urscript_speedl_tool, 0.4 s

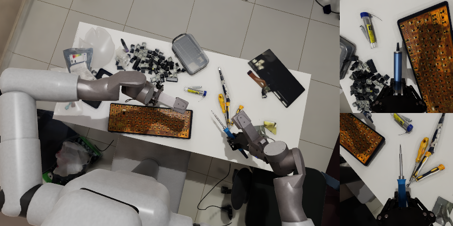R 239 944 -10, -32 92 22, 82 15 56, 19. L -52 957 160, 19 98 6, -41 13 -90, 19. Camera 1024, -1 100 9, 100 1 0

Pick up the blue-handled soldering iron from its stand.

speedl(in_tool([-0.077, 0.062, -0.035, -0.21, 0.25, 0.18]), a=5) # right
rq_move(255) # right
speedl(in_tool([-0.005, 0.005, 0.021, -0.11, 0.14, -0.37]), a=5) # left
rq_move(255) # left
